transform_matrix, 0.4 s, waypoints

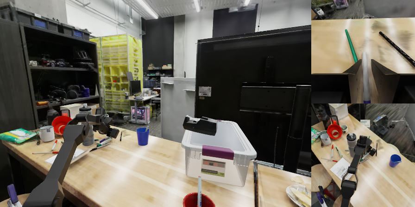R 564 388 26, 70 29 -65, 24 -96 -17, 17. Camera -113 -427 442, 83 52 -19, 53 -85 0
matrix: 0.676 0.240 0.696 0.564 0.037 -0.955 0.293 0.388 0.736 -0.173 -0.655 0.026; gripper: 0.017

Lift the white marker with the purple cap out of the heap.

matrix: 0.676 0.238 0.698 0.564 0.036 -0.956 0.292 0.391 0.736 -0.172 -0.654 0.015; gripper: 0.018
